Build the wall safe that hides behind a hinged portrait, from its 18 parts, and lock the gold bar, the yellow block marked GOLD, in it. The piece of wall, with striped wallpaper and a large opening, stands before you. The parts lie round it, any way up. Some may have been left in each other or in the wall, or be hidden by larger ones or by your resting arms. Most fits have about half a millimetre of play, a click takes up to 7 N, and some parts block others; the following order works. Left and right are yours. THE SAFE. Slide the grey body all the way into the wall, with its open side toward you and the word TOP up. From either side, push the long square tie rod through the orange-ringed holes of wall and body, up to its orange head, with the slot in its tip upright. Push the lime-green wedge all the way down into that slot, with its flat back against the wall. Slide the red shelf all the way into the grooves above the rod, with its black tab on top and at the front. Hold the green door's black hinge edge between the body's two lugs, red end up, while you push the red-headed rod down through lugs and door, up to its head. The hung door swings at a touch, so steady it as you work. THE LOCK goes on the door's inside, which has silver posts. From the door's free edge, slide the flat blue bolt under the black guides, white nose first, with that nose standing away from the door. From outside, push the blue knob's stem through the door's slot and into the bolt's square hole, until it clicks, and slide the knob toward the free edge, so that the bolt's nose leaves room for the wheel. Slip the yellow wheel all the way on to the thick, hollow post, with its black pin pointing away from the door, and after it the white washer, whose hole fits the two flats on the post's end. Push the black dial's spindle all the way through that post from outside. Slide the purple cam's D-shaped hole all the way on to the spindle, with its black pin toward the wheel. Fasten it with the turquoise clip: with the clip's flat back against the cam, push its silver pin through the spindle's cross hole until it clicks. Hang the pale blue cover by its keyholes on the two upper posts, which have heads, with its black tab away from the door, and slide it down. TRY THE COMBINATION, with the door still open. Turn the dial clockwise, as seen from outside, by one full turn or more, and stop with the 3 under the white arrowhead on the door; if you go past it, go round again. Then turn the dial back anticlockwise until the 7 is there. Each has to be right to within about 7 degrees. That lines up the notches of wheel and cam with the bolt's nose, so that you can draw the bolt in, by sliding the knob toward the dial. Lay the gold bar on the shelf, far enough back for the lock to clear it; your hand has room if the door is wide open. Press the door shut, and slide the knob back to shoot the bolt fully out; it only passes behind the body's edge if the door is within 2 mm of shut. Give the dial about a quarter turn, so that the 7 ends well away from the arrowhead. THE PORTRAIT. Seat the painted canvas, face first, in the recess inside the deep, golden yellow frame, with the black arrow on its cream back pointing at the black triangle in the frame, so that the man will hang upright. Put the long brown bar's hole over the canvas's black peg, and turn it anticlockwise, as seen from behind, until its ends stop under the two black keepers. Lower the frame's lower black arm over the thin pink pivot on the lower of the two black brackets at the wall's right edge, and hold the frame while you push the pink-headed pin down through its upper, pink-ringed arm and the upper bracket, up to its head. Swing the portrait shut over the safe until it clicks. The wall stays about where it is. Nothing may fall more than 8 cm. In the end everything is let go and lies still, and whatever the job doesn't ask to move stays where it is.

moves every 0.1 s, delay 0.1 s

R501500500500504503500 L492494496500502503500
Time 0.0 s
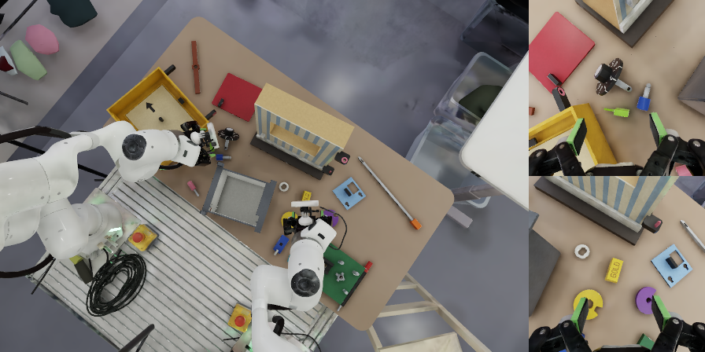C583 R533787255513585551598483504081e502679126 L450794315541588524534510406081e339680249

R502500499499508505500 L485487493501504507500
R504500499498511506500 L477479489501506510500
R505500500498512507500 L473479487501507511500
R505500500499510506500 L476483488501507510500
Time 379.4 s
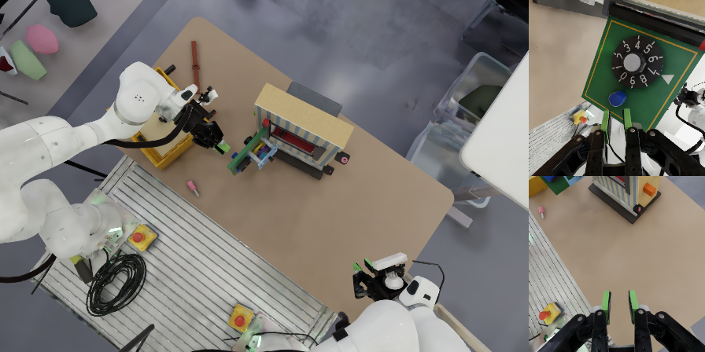C583 R563742219473586544594514531023e472687139 L467764301571543444557418509012e347681260

L498493499516509504493
L498493498516508504500
L499492498517508503500
L498492497517509503500
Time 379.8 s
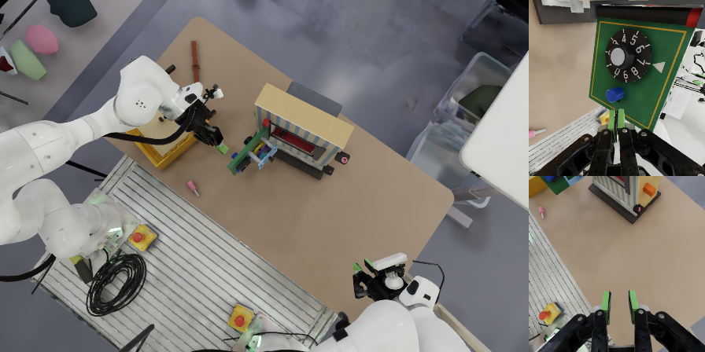C583 R563742219473586544594514531023e472687139 L467761300561560448560422481000e345681257

L498493498517509503500
L499494499517508503500
L499494497517508503500
L498494497517509504500
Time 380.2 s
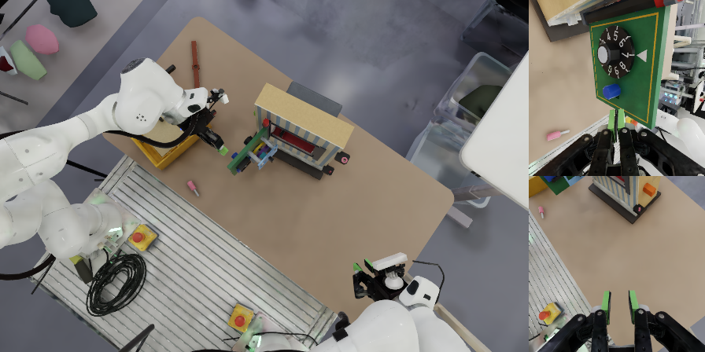C583 R563742219473586544594514531023e472687139 L467757298553574457558432454000e342680253

L498495499517509504500
L499495499517508503500
L499496498517508503500
L499497497517508503500
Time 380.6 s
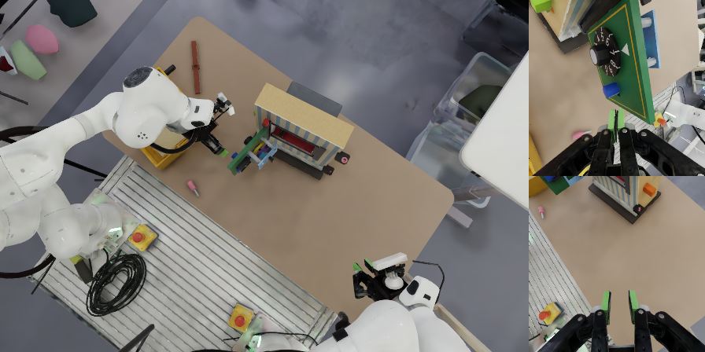C583 R563742219473586544594514531023e472687139 L467755297544585471552449432000e340680250

L499498498517508503500
L500499499517508503500
L500500498517508503500
L500501499517508503500
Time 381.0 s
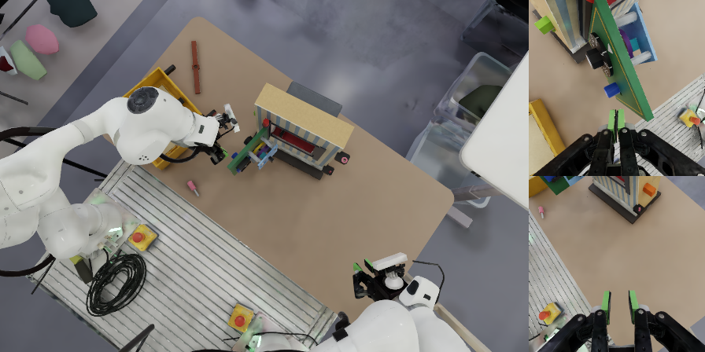C583 R563742219473586544594514531023e472687139 L468754296538592487544470415000e338680246

L500501499517508503500
L501502499517508503500
L502504499517508503500
L500503501510504501500
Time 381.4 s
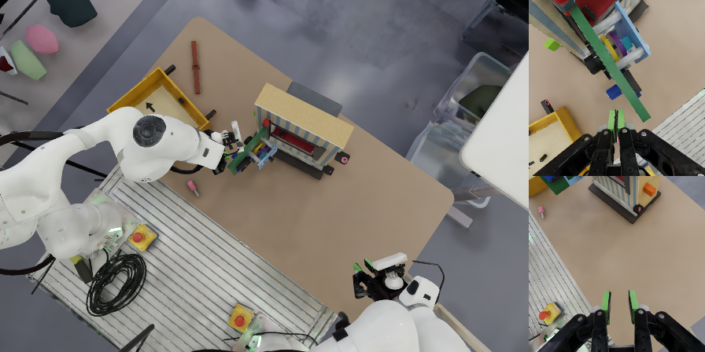C583 R563742219473586544594514531023e472687139 L469755294533594506532494405000e337681244

L498501503503500500500
L497499504
hold
hold
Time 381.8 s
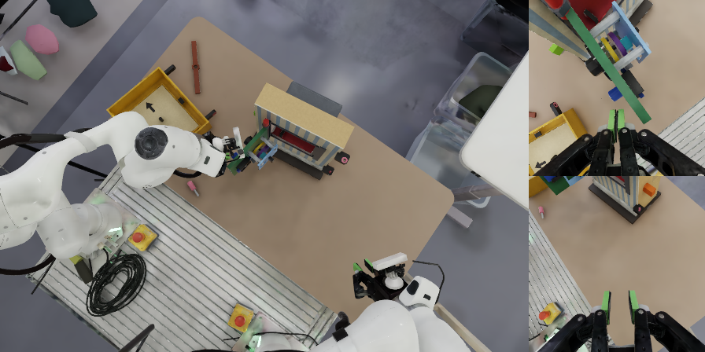C583 R563742219473586544594514531023e472687139 L469755295533594510530500405000e337681243

hold
L501500499
L504500497
L508500493
L510500492
L512500491501502500500
L513500490501503500500
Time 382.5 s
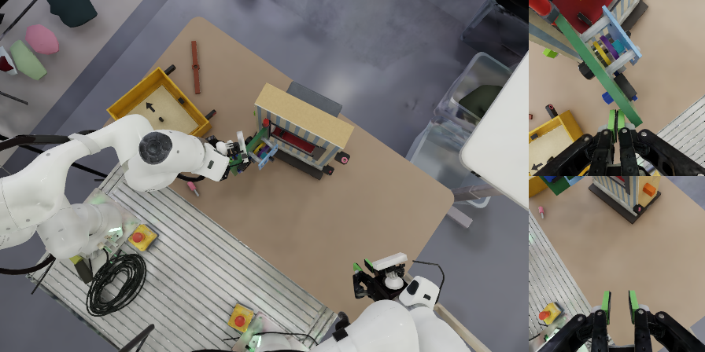C583 R563742219473586544594514531023e472687139 L472755291533594510530500404000e339681243

L518500487500503500500
L521500486500503500500
L527500486500504500500
L531500485501504500500
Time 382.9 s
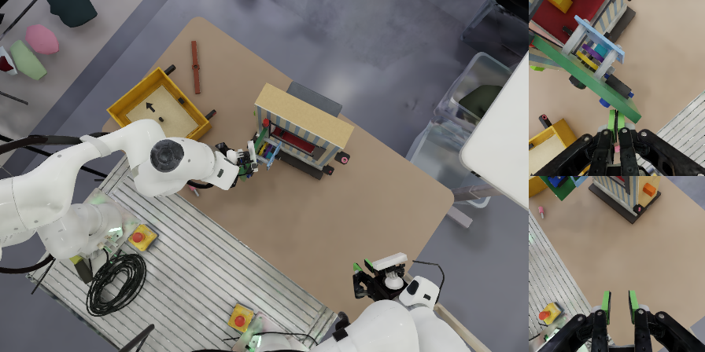C583 R563742219473586544594514531023e472687139 L479755286534594508524500403000e343681245

L521500492
L523500495501501499500
L528499496501501497500
L529501494501501497500
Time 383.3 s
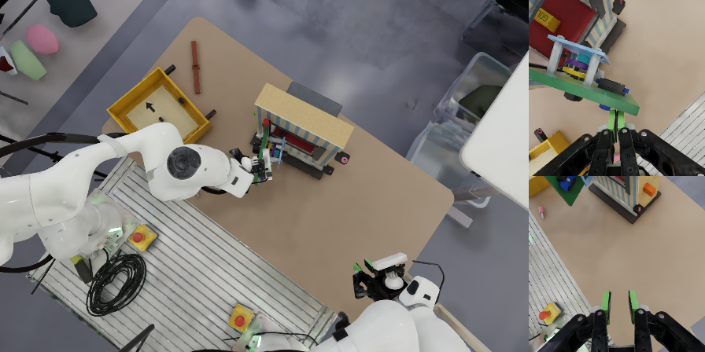C583 R563742219473586544594514531023e472687139 L489755282535593508521500402000e350681249

L530502498501501496500
L531499502502501494500
L529499501501500495500
L529502504501499494500
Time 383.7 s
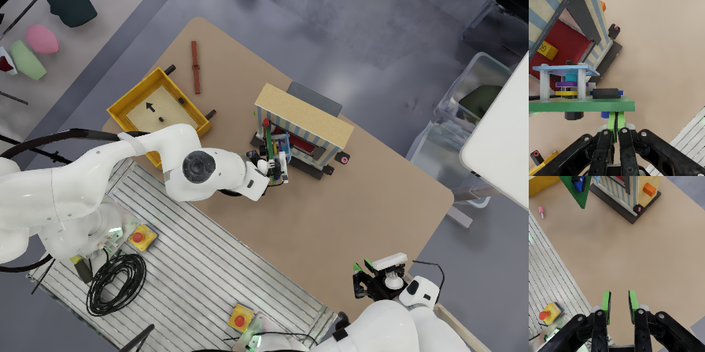C583 R563742219473586544594514531023e472687139 L501755281542591508520500402000e358682253

L532498508502499492500
L528500508502500493500
L525502509502499495500
L524498512502498495500
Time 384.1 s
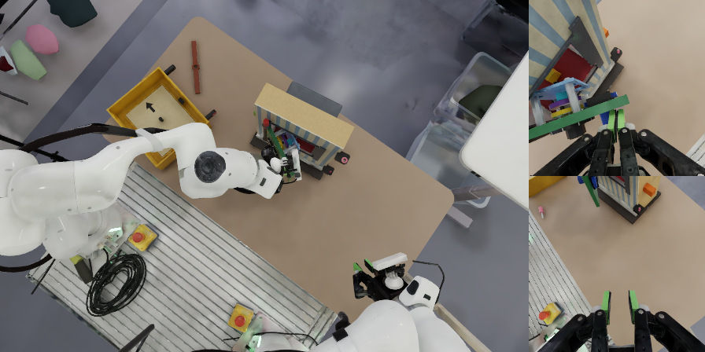C583 R563742219473586544594514531023e472687139 L513755284550586510520500402000e365684257

L518499509501499496500
L515502509501499497500
L513500509
L512499508
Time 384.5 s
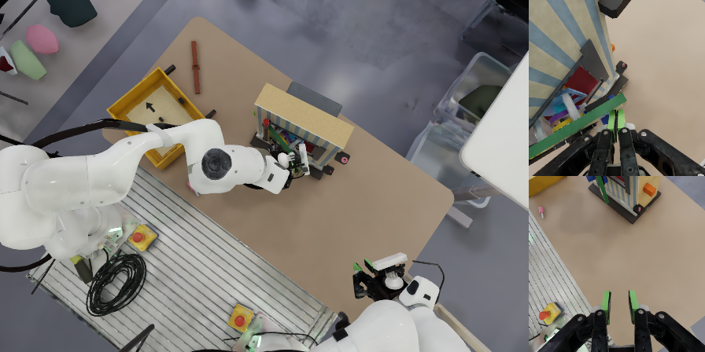C583 R563742219473586544594514531023e472687139 L520755288554583512522500403000e369686260

L511500507500499499500
L509500506
L508499506501499498500
L506501504
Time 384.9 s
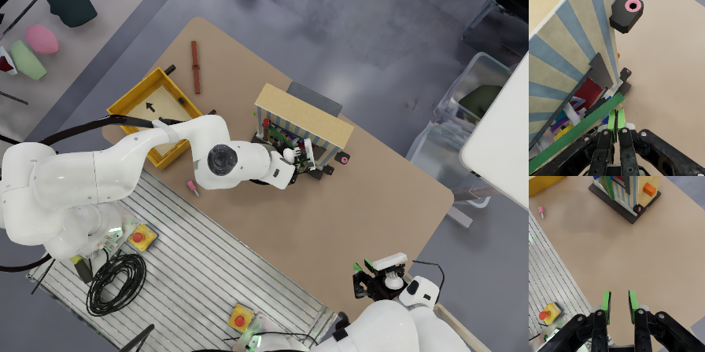C583 R563742219473586544594514531023e472687139 L523755290555582513524500403000e372688262

L504500503
L505500504
L507500506
L506501506
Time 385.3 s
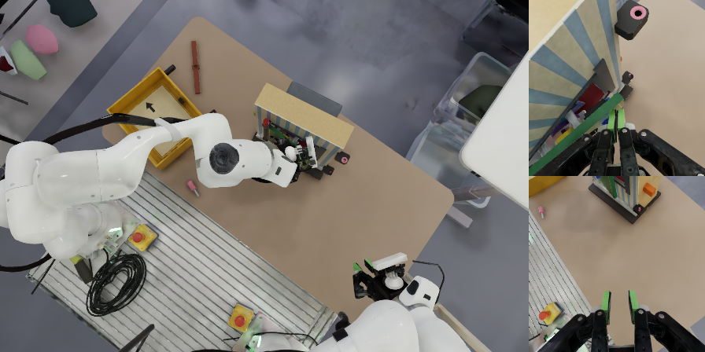C583 R563742219473586544594514531023e472687139 L525755292556582514524500403000e374689262

L505501504
L503500502
hold
hold
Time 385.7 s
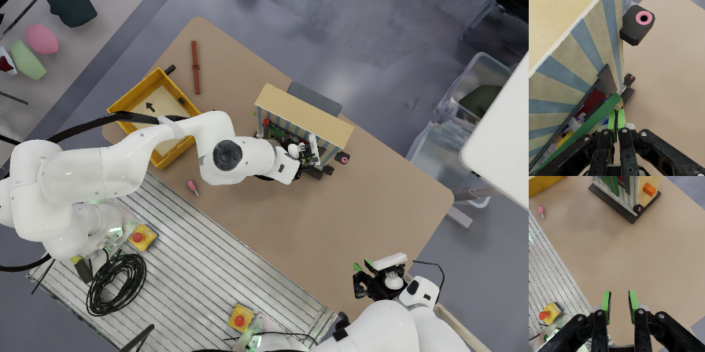C583 R563742219473586544594514531023e472687139 L527755293556582514524500403000e375689263

hold
L499499497
L497497494
L495497493
L495497494
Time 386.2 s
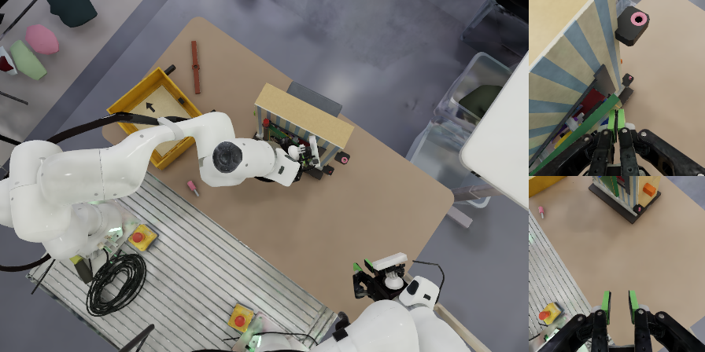C583 R563742219473586544594514531023e472687139 L526754292556582514524500403000e375689263

L496498494
L496498494
L496498495
L497499498
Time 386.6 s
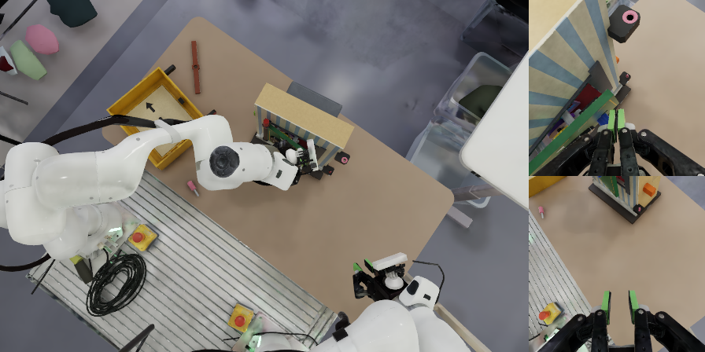C583 R563742219473586544594514531023e472687139 L525753290556582514524500403000e373688262

hold
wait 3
L499500500505497499500
L499500500509496499500
L498503498514494498500
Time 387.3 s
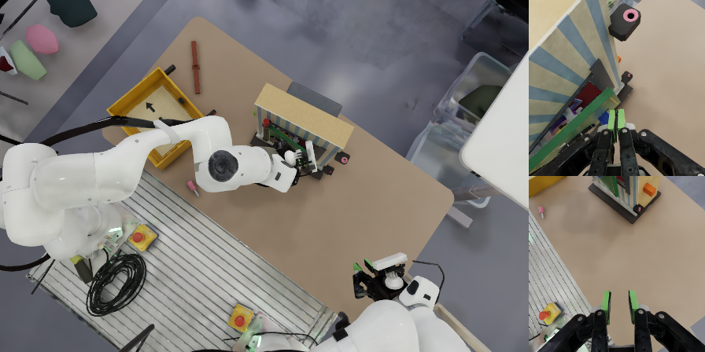C583 R563742219473586544594514531023e472687139 L524753289556581518526504403000e372688261

L496505500517494498500
L495508500519493497537
L495509498518493497537
L494511500518493497534
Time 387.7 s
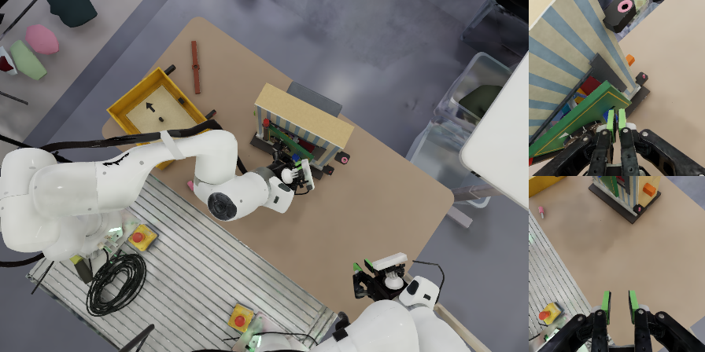C583 R563742219473586544594514531023e472687139 L523756289555572542534526410007e372687258

L494512499518494497526
L494514499518494497518
L495514499518494497509
L498508500510496498500
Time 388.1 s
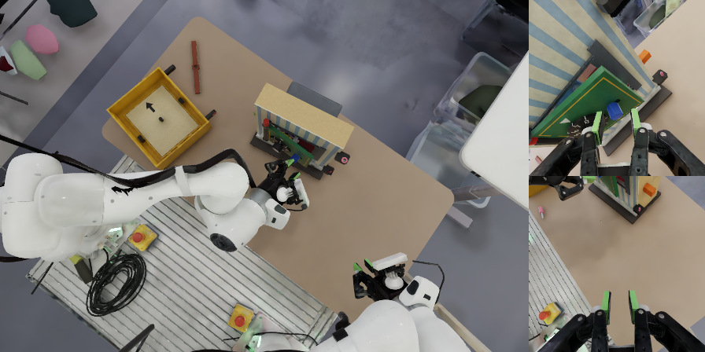C583 R563742219473586544594514531023e472687139 L519761288553556564543548423036e374688255

L499507501509497498500
L498505505511497498500
L498510499511496498500
L499509497510496498500
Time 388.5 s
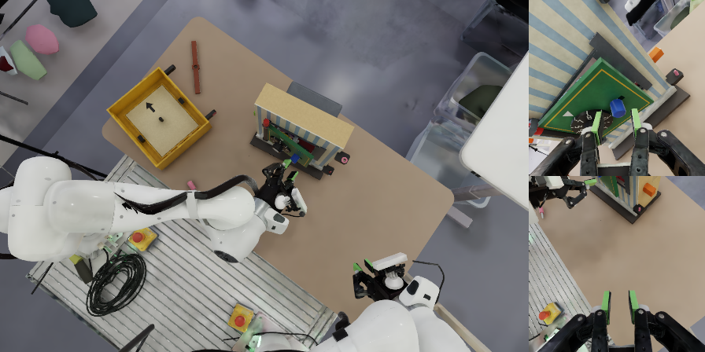C583 R563742219473586544594514531023e472687139 L518764289551543575548558434036e377689253

L500503503511496498500
L500506503512497498500
L500506500507498499500
L501503502510497498500
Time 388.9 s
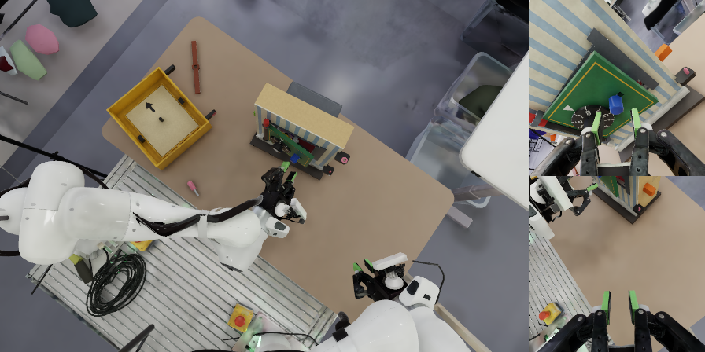C583 R563742219473586544594514531023e472687139 L518767289548530583553566446036e382692251

L501500506515495497500
L502504501511496497500
L502505498503499499500
L501494503
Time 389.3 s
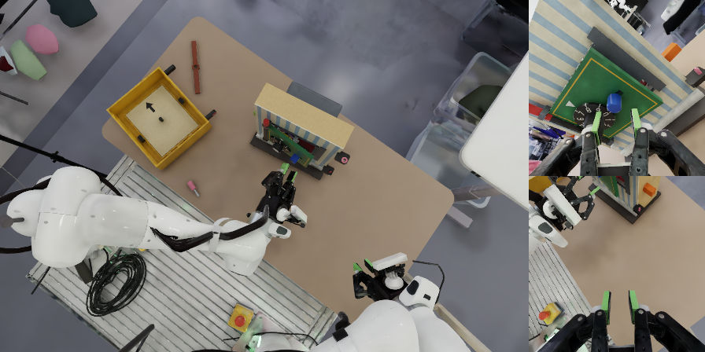C583 R563742219473586544594514531023e472687139 L518768290544515588557571459036e388696249

L500497503
L499504499
L500503499
hold
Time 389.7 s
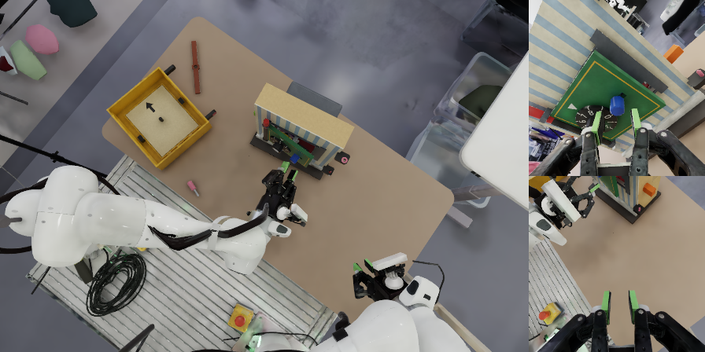C583 R563742219473586544594514531023e472687139 L518767290545516588557571458036e387695250

hold
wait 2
L502502505
L504502509
L506502511
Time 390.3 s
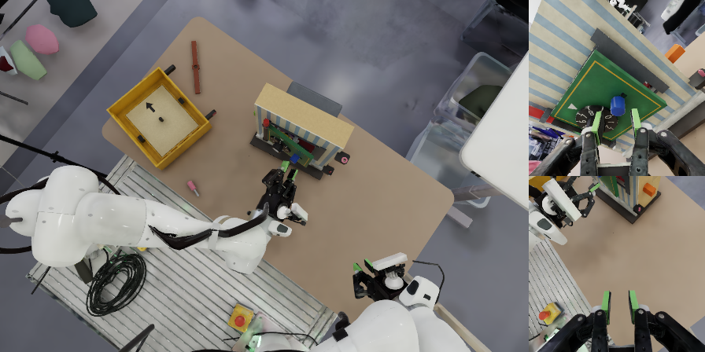C583 R563742219473586544594514531023e472687139 L518768292544516588557571459036e387695250

L506501508
L504501505
L503501505
L504501506
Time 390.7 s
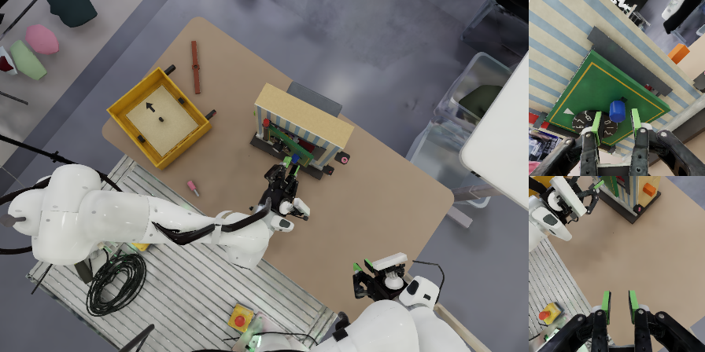C583 R563742219473586544594514531023e472687139 L520768295544516588557571459036e389696251

L505501507
L504501505
L502500502500501500464
L501500500500501500464
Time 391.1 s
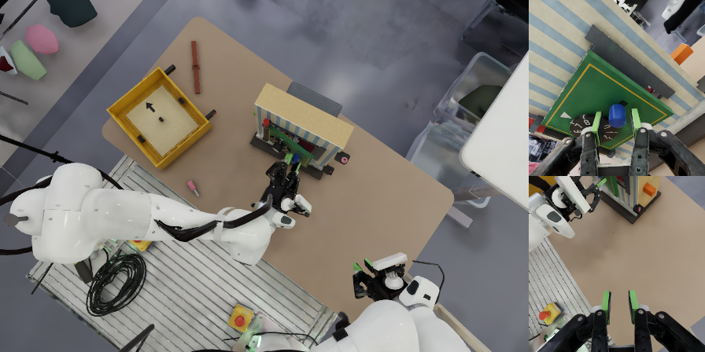C583 R563742219473586544594514531023e472687139 L521769297544516588557571459035e390697251

L501499501500500500466
L501499501500500500475
L501499501500500500478
L500499500500500500478
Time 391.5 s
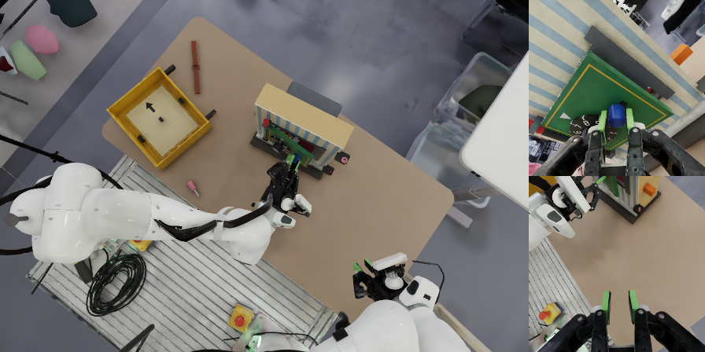C583 R563742219473586544594514531023e472687139 L521769297544517588557571458022e390697252

L500500500500500500478
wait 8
L501500501501499500490
L502499502501497500490
L504499504500495500490
L504499505500494500490
L504499505500493500490
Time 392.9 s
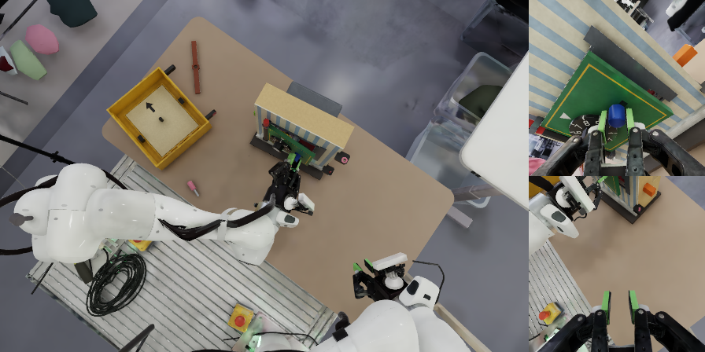C583 R563742219473586544594514531023e472687139 L522769298540516590559571461022e392699251

L504500505500493500490
L504500505500493500490
L504499505500494500490
L503500504500495500490
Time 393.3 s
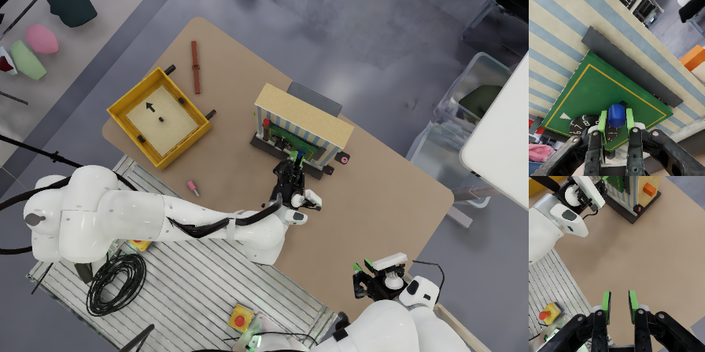C583 R563742219473586544594514531023e472687139 L524769301532516593562571467022e396703251

L502500503500496500490
L504499501
L506499499
L507499498
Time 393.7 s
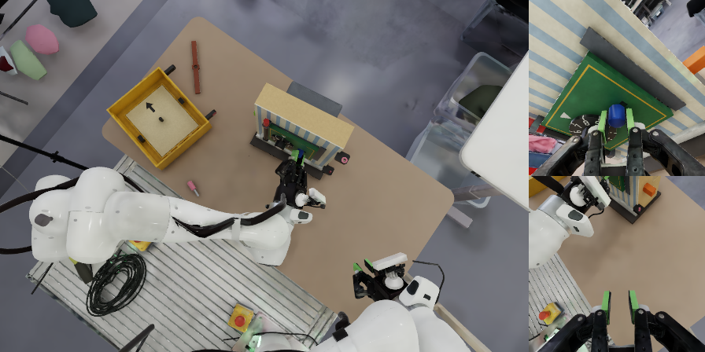C583 R563742219473586544594514531023e472687139 L524769301528516595564571470022e399705251

L507500498
L507500499
L507499498
L507499498
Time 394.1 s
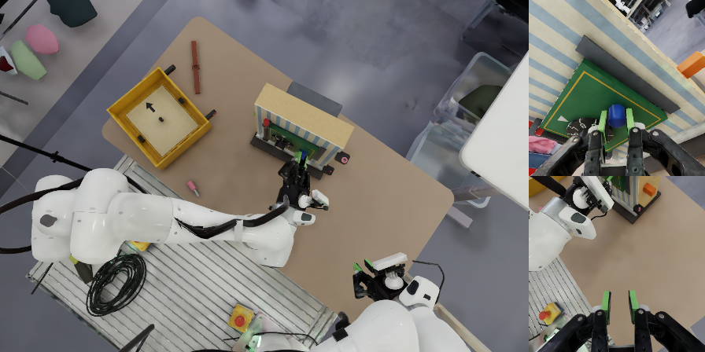C583 R563742219473586544594514531023e472687139 L527769300528516595564571470022e401707250

L507499499
L504499500
L501500502
L501500502
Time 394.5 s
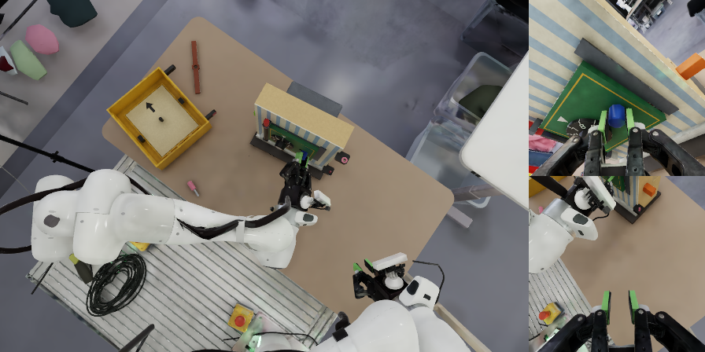C583 R563742219473586544594514531023e472687139 L527769299527516595564571470022e401708250

hold
hold
hold
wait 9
L501500501500500500514
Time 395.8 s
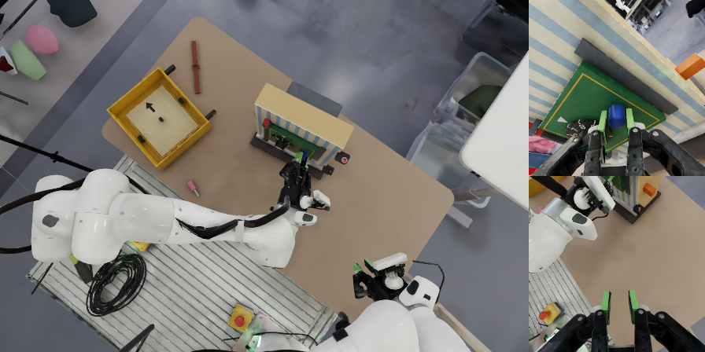C583 R563742219473586544594514531023e472687139 L527769299527516595564571470022e401707250

L501500501500500500514
L501500502500500500514
L500500500500500500508
L500500498
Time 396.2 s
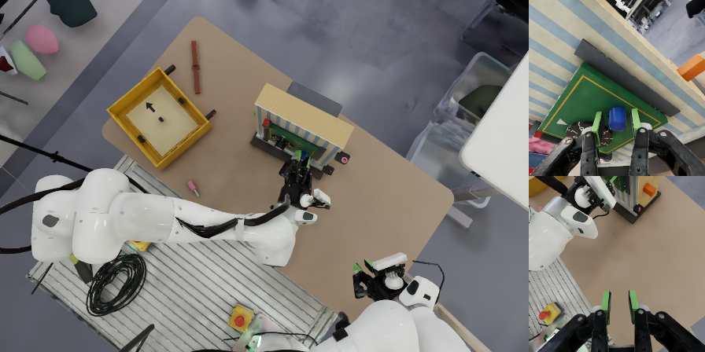C583 R563742219473586544594514531023e472687139 L528769300528516595564571470036e401708250

hold
hold
hold
hold
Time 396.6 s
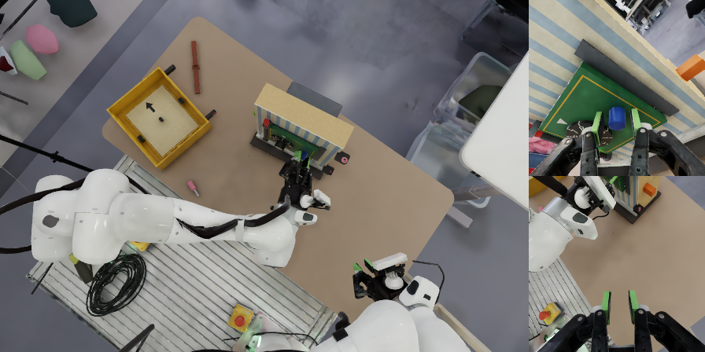C583 R563742219473586544594514531023e472687139 L528769300528516595564571470036e401708250

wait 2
L498500495
L496499490
L493497480
L491495474
L480496489498500499500
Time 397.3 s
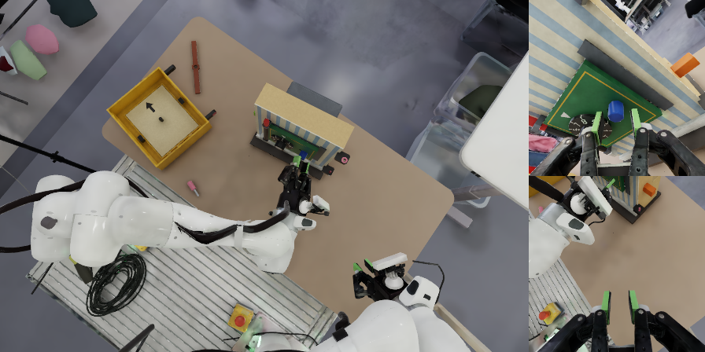C583 R563742219473586544594514531023e472687139 L526768294527516595563571470036e400706249

L471498508497500498500
L469500519497501497500
L482500510498502498500
L488501505500502498510
